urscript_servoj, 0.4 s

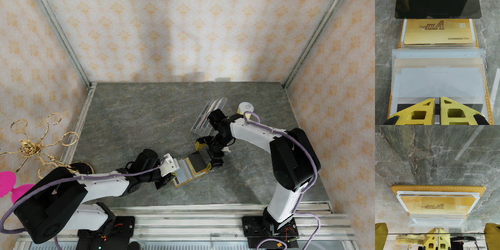R joints 29 106 70 -49 -30 96, 255 -60 49, -20 47 -86, -91 -41 -2, 84. L joints -36 79 18 17 20 19, 200 60 23, 30 -69 -66, -91 -40 1, 0. Camera -100 21 829, 56 -2 -83, 0 -100 2
servoj([0.5084, 1.8509, 1.2165, -0.8629, -0.5269, 1.6714]) # right
rq_move(23) # right
servoj([-0.6255, 1.3832, 0.3160, 0.2930, 0.3437, 0.3391]) # left
rq_move(255) # left

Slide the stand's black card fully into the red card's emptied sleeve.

servoj([0.5388, 1.9028, 1.2062, -0.8088, -0.5235, 1.7162]) # right
rq_move(38) # right
servoj([-0.6337, 1.4312, 0.2613, 0.4092, 0.3308, 0.3304]) # left
